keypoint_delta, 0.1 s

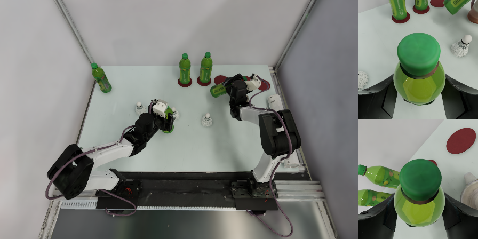R 254 787 677, 24 24 94, 67 66 -34, 66. L -76 792 493, 48 26 84, 87 0 -49, 66. Camera 939, -2 86 51, 100 2 0

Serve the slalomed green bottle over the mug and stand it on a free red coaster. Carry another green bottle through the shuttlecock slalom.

R506488499551510483454481518 L534495500501490484584490459
